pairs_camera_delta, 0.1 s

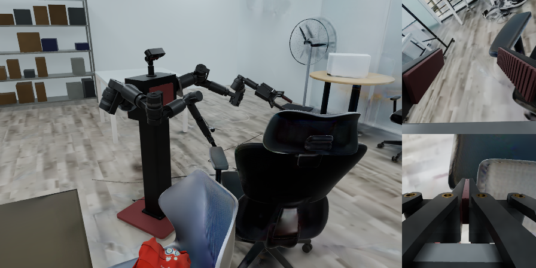R 91 89 1848, 47 80 38, 16 35 -92, 0. L 546 -178 1908, 77 55 -32, -64 68 -36, 70. Camera 1393, 0 -94 -34

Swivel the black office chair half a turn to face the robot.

R: position x=-4 y=+3 z=-9 rotation rx=-0.4 ry=+0.3 rz=-0.1 | L: position x=+2 y=-2 z=+1 rotation rx=+0.2 ry=+0.2 rz=+0.6 grip=+1
